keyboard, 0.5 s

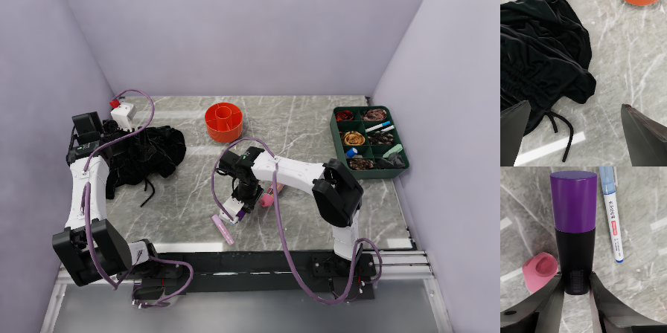R 12 882 382, -9 98 -18, -88 0 47, 25. L -331 739 502, 32 60 74, 94 -12 -31, 86. Camera 956, 2 86 50, 100 -2 0

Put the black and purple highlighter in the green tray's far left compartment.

R> d97 r36 w72 i8 e12 l1 x25
